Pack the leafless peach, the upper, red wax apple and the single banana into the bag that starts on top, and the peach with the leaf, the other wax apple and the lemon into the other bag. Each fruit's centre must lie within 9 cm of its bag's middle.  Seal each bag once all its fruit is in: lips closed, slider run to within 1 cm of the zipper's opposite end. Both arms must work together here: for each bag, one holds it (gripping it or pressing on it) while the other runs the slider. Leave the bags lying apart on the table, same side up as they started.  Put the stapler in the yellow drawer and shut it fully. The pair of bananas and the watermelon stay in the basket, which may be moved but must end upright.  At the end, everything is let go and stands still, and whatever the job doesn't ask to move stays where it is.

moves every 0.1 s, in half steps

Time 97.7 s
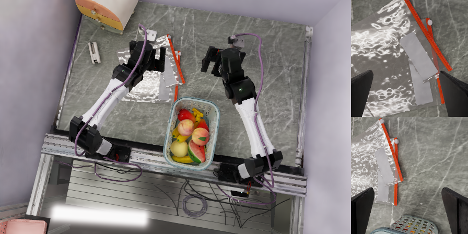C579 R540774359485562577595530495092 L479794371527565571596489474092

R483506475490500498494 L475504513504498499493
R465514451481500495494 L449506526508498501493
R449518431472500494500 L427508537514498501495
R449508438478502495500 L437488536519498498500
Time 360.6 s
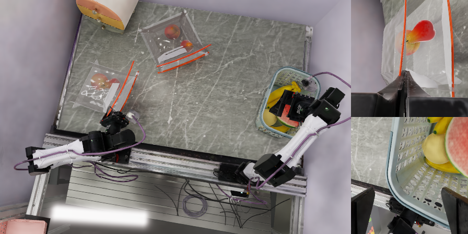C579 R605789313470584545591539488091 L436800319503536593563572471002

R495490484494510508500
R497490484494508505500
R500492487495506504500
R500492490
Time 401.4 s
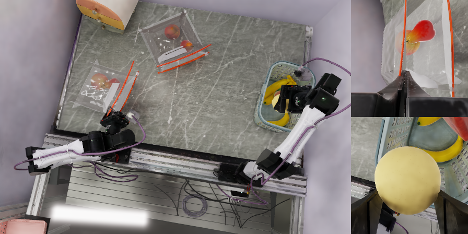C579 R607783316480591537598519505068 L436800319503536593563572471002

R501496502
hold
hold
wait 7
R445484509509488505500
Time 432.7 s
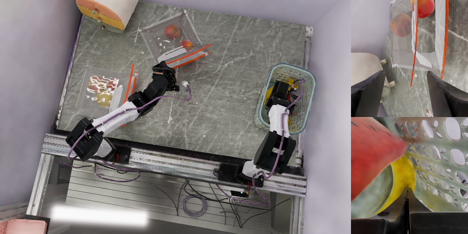C579 R625833310564577495559447439000 L493802362545543579523579444060

R488410533520498499500
R485398554530494502500
R478386577544490510500
R471378594555484517500
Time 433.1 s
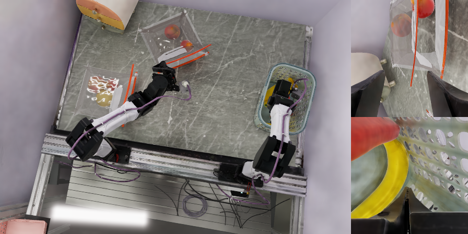C579 R622826309558581496564452440000 L493802362545543579523579444060

R464384604562480522500
R462392606563478526500
R466420607557478526500
R475440611556478524500
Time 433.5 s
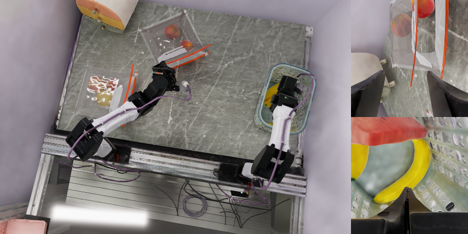C579 R616819317543589513574474438000 L493802362545543579523579444060

R481456616553478521500
R490464624556480518500
R509458625553484511500
R522450619547486503500
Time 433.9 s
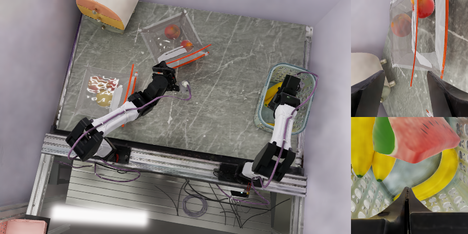C579 R612823324528593524579491440000 L493802362545543579523579444060

R540434609543490496500
R549422604541492490500
R557418598538492487500
R559422591534492485500
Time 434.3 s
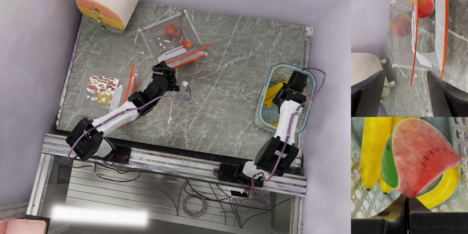C579 R617821330525593528580496440000 L493802362545543579523579444060

R560426586531492485500
R559430581530494486500
R558432577528494487500
R559434576527494486500
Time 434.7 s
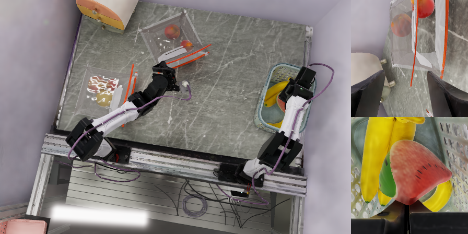C579 R623820334525592530580498440000 L493802362545543579523579444060

R559438573527494486500
R559442573527494486500
R558446574527494486500
R557450573526494484500
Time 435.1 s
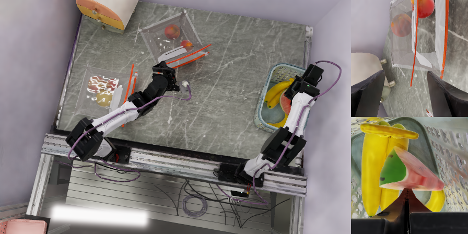C579 R629820337525592530580498440000 L493802362545543579523579444060

R555452571526492484500
R553454571526492484500
R536430563526492484500
R521404555526494484500
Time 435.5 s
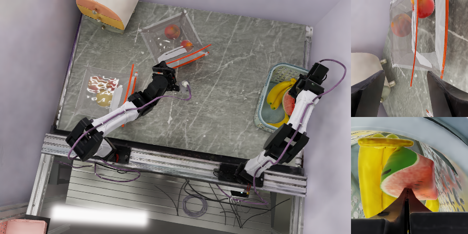C579 R633821338524592530580498440000 L493802362545543579523579444060

R508386545525496483514
R503374536523496481506
R491386508511502476512
R479396481499508470500
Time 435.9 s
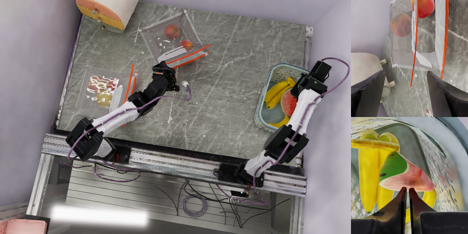C579 R632816336524594526580495440009 L493802362545543579523579444060

R470406457487512462519
R469414443480518457513
R472430427475522456521
R473446416469526456513
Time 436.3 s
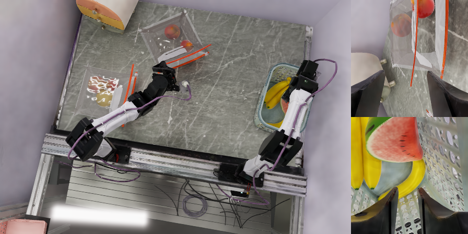C579 R625811325536593506576474440033 L493802362545543579523579444060

R474452411467526457522
R474452411468526454514
R487450443484520461510
R501448476501514466500
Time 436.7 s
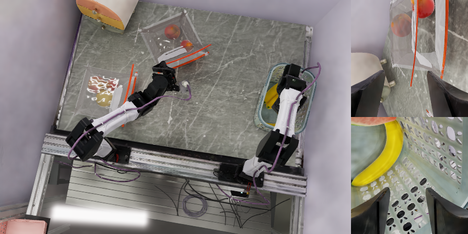C579 R619810311545587480567452444050 L493802362545543579523579444060

R511450504514508473500
R514454517519504476500
R511458522522500479500
R510458525523500481500
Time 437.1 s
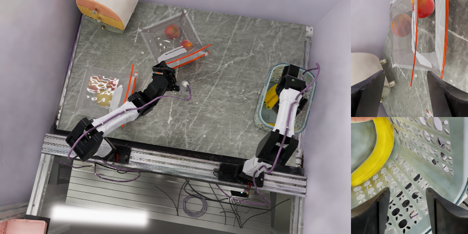C579 R620808309549584478563448442050 L493802362545543579523579444060

R509462526522500482500
R509474524518500488500
R508488522512500493500
R507496518507500496500
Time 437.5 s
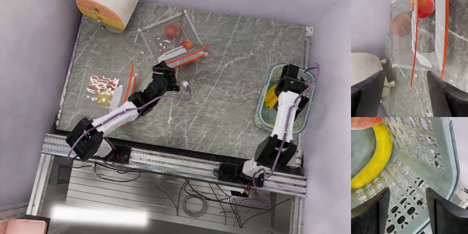C579 R620805310554582483560448439050 L493802362545543579523579444060

R503496513
R502498509
R501500504
hold
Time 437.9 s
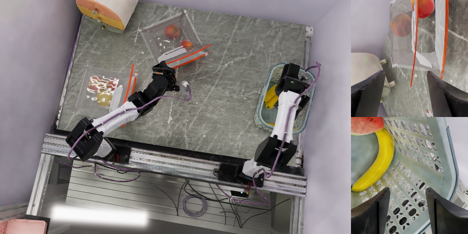C579 R621804312555582485559449438050 L493802362545543579523579444060

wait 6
R499528498
R499554498
R497578497497498500500
R496596493
R499594496
